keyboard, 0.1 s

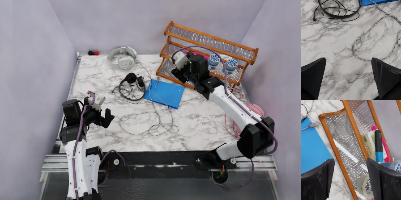R 176 697 582, -31 44 84, 67 -54 52, 59. L -216 776 372, 48 49 73, 85 -5 -53, 87. Camera 956, 0 87 49, 100 -1 0

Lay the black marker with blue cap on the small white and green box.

esc
